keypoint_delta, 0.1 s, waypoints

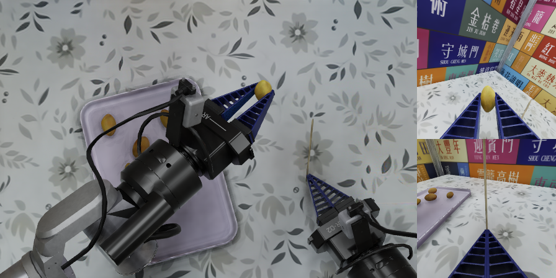R 170 1095 221, -52 19 84, 85 0 53, 2. L 76 898 307, 71 6 70, 67 -38 -64, 22. Camera 1151, 0 97 26, 100 0 0

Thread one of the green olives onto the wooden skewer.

R500500500503500502496501497 L514494506509456476525447478
